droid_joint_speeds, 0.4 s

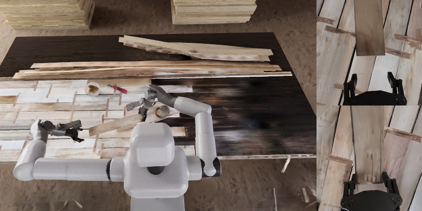R joints 82 7 -97 -65 30 33 62, 421 105 68, -12 34 -93, 95 31 -1, 61. L joints -1 103 39 -78 -48 -20 -63, 293 503 66, 16 -48 -86, -95 -31 0, 71. Camera -151 -12 1224, 50 -1 -87, -2 -100 0

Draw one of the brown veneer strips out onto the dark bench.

[0.17, 0.10, 0.04, -0.10, 0.04, 0.05, 0.14, 0.52, -0.06, 0.12, 0.04, -0.01, -0.11, -0.03, -0.09, 0.00]
